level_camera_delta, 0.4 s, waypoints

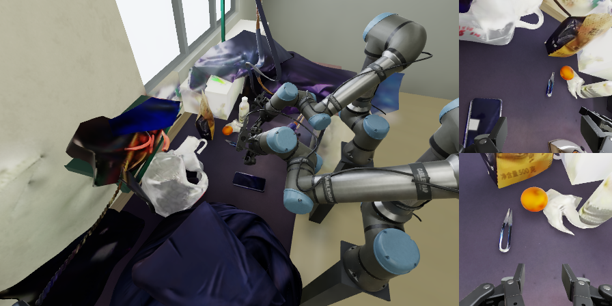R 137 762 877, -38 88 30, 51 -7 86, 49. L 72 657 623, -28 74 62, 21 -58 79, 87. Camera 887, 0 74 67, 100 0 0

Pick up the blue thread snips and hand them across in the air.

R380561487469507466499 L500498500500500500501
